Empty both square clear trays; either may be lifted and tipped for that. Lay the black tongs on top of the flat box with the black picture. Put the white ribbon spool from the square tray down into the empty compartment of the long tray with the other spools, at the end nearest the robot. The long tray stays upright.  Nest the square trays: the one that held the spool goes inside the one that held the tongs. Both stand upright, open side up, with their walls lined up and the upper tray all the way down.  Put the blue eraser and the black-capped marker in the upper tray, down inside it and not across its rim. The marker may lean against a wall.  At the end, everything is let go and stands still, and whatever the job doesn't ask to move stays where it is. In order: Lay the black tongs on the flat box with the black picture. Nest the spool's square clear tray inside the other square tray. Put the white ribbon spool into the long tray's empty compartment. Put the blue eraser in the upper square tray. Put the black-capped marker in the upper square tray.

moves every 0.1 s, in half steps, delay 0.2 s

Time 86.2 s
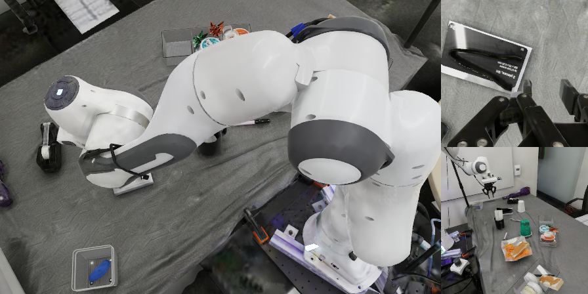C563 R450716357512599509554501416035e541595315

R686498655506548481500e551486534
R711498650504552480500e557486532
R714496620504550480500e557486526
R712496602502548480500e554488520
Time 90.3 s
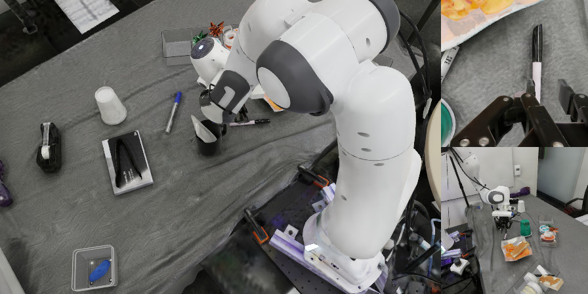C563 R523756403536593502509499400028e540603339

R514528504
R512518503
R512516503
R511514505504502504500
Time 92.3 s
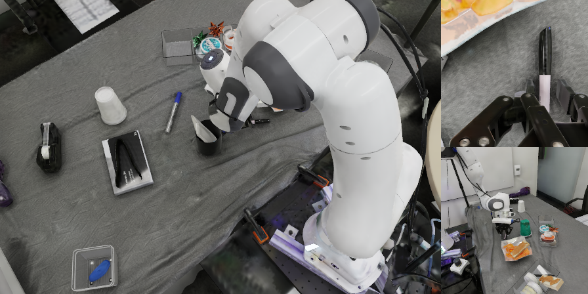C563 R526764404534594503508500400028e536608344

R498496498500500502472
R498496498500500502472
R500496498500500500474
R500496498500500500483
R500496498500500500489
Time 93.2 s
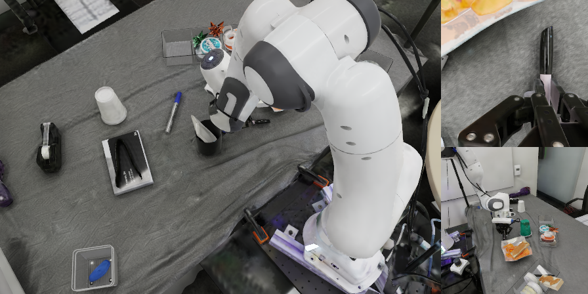C563 R526764404534594503508500400011e537607343

hold
hold
R480466502
R459432504
R449396504
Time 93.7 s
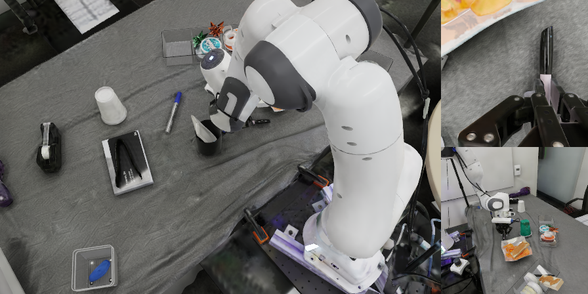C563 R525763404533594503508501400011e538605341

R447370506
R461358504
R478356502
R492358499
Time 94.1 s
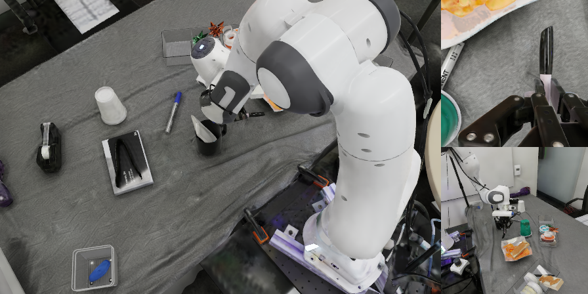C563 R518746404533594504508501400011e545599335

R500358500
R502358502
R502358504
R501358506498494498490
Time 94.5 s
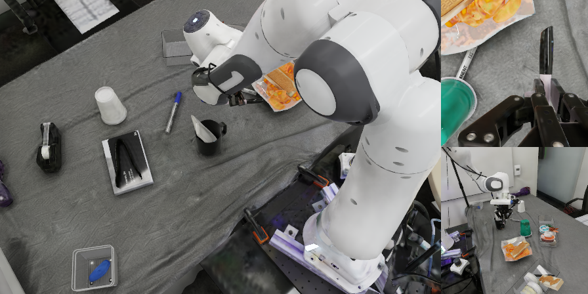C563 R518725403533594503505501400011e556592327

R501358508498494498490
R501398510498494498490
R501438510498494496490
R501474510498492496490
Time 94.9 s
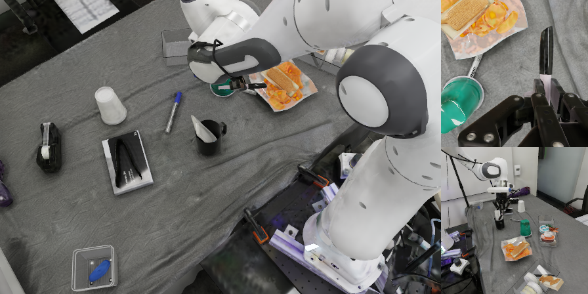C563 R518708403532595502505501400011e564589322

R501494510499492494490
R499500512499492494490
R499500512499494494490
R499500512499496494490
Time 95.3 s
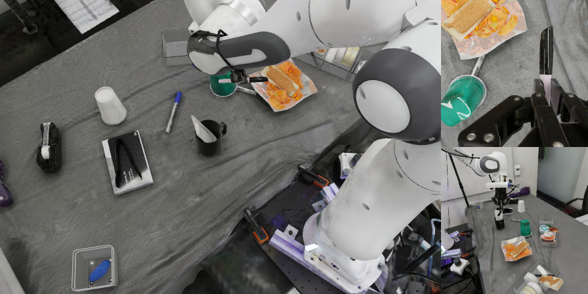C563 R518705403532595503506501400011e567588320

R497500512
R497498512
R497498508
R498498504
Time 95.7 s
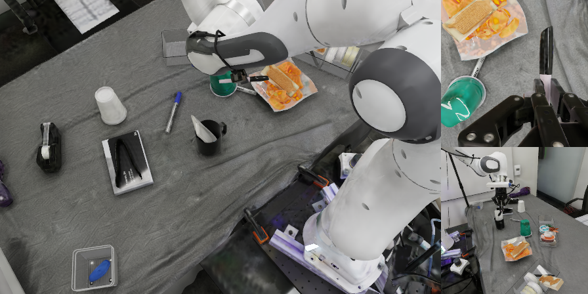C563 R518705404534594503508500400011e565588321

hold
hold
hold
R496500496500498502490e502500498
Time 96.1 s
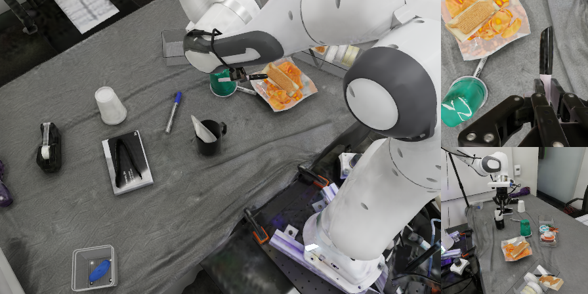C563 R518705405534594503508500400011e564589321

R481500494498490502490e496500500
R457502487494478501490e486502502
R428504480492466501490e471506505
R399508469488454501490e457510509
R372514456482444500490e442514512
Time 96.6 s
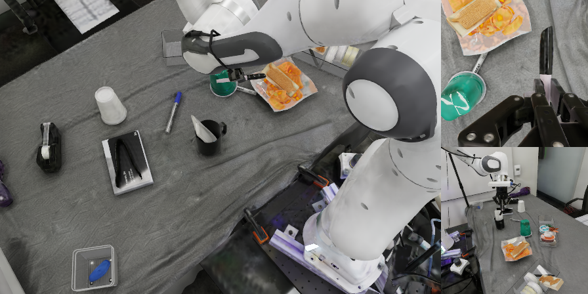C563 R512705403534594505520498402011e562589321

R350520439478434500490e428520514
R331526423472426499490e420524515
R319532404468418498490e412530514
R312538383464412500490e408534512
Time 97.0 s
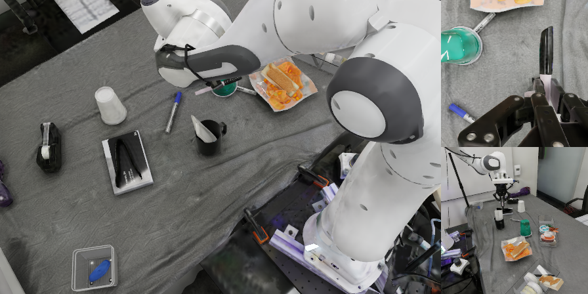C563 R491706394533594509553489416011e554591322

R308544362460406500490e404540510
R310546340458402501490e403544505
R315548319456400501490e403548501
R327550302451398503490e406552496
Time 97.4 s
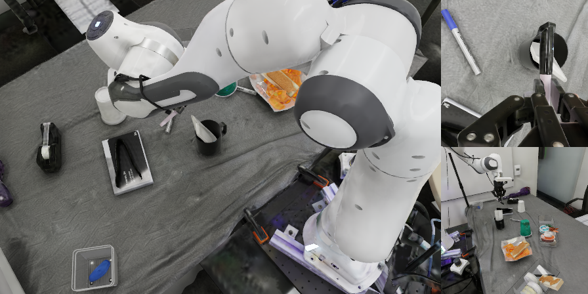C563 R463712372530595508586477455011e541596321

R340548287449400502490e408554492
R355546277449402502490e413556490
R374540275449406504490e419558489
R390536275447410506490e425558488
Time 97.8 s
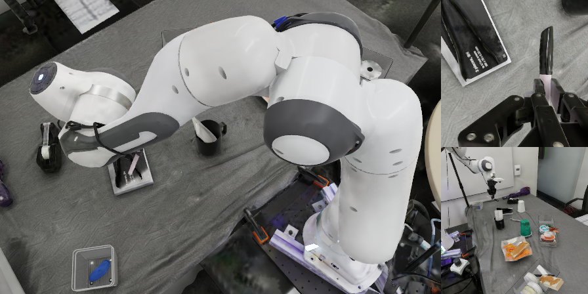C563 R442718344527596503596473505011e531602319

R409528281447416506490e431556484
R426522295451424507490e439554485
R440516312453434505490e445550486
R452510334457442505490e453546487
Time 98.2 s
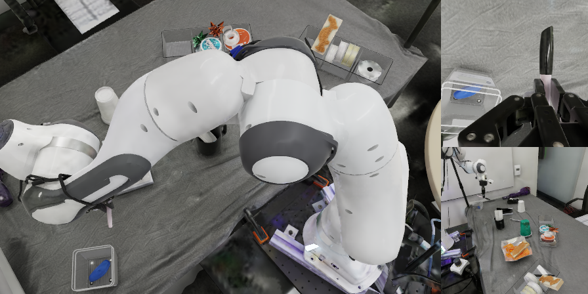C563 R428723306526596492580483557011e520609316

R463504359461454504490e461540490
R472502390467466504490e470532495
R480498425475478503490e480524498
R484496458482488502490e488514503
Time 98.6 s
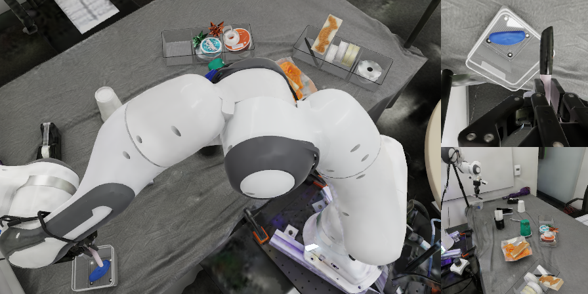C563 R424724286528595484563495577011e515614313

R490496477488496501490
R492494485490500501490
R494494485490502499490
R496494485492502499490
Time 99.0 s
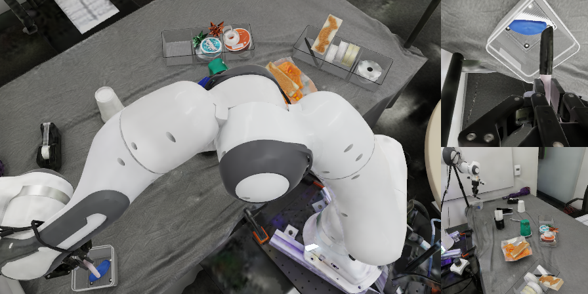C563 R423724283528595483560497580011e514616313

R496496485492504499490
R495498489494502499490
R499498494
hold
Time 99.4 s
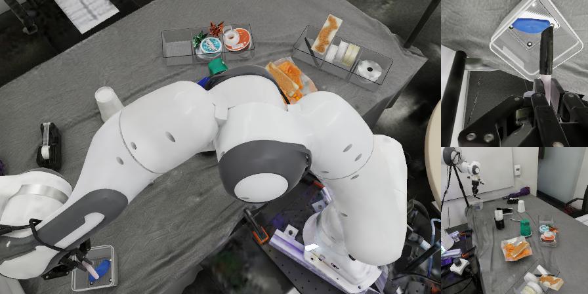C563 R422724282528594480560499580011e514616313

hold
hold
hold
R502530500
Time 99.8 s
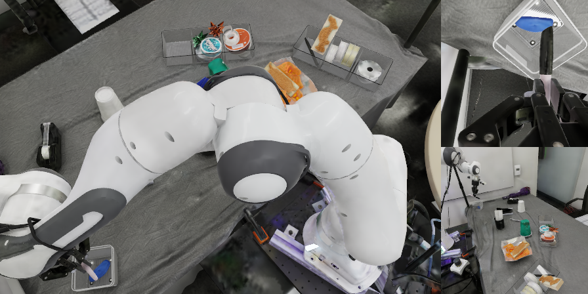C563 R422724281528594479560499580011e513617313

R502560502
R502578502
R498586504
R497582506
R497570510
R497556512503500506490
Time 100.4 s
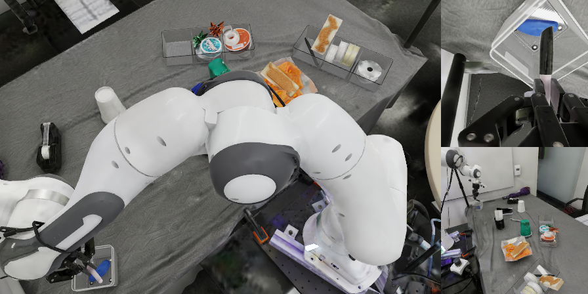C563 R423736280530592477561500579011e510621314

R496544514505498507490
R498534514505498507490
R498528514507498507490
R500526514508498505490
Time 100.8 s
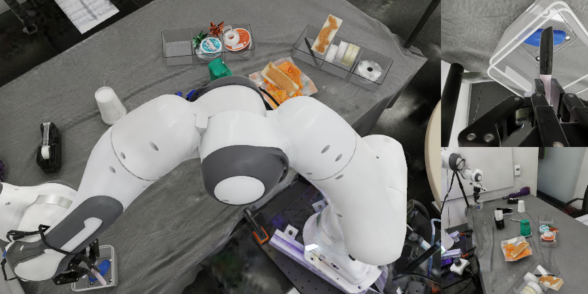C563 R422742280530592476561501579011e508624314

R500526514508498505490
R500528514508498505490
R498530514507498507490
R498526514507498507490
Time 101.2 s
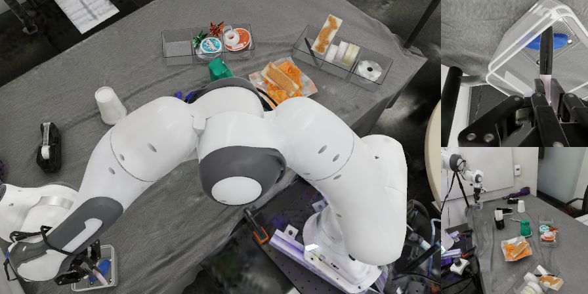C563 R423744280530592475562501579011e507625315

R500520514508496505490
R500514514510496505490
R500510514510496505490
R498508514510496505490
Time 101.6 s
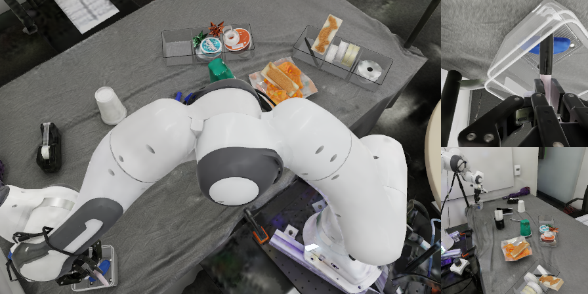C563 R423746280530592475562502579011e506626315

R498508514510496505490
R501508512508498505490
R503506506506500503490
R506502505
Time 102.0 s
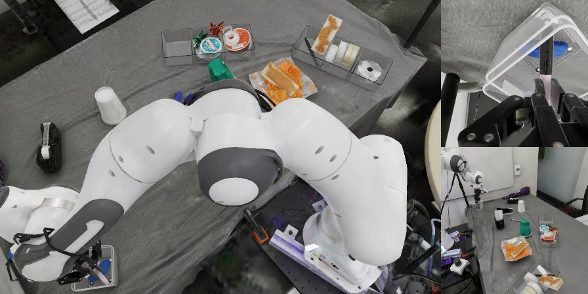C563 R422747282528593478560501580011e506626314

R506498503
R504494502
R504492502
R504492502
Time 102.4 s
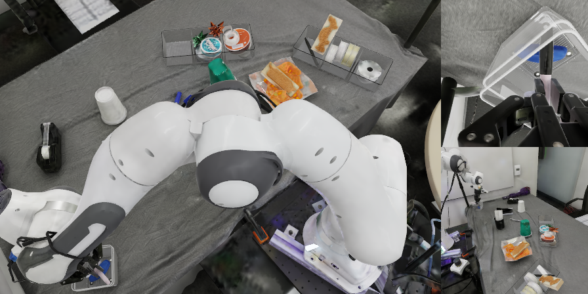C563 R422748282528594479560500580011e506626314

R504494500
R502496498
hold
hold
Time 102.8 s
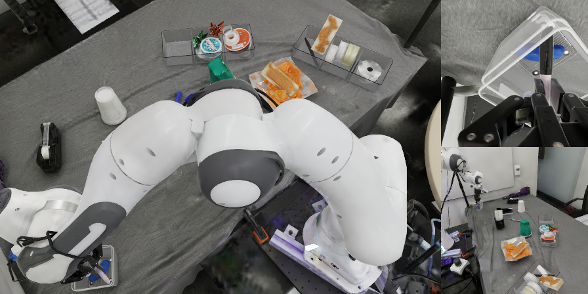C563 R422747282528594479560500580011e507625314

hold
R500502498500500500527
R498502498500500500527
R498502498500500500527
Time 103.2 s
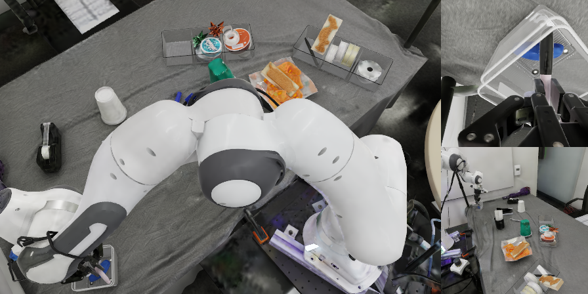C563 R423747282528594479561499579015e507625314

R498502498500500500519
R498502500500500500510
hold
hold
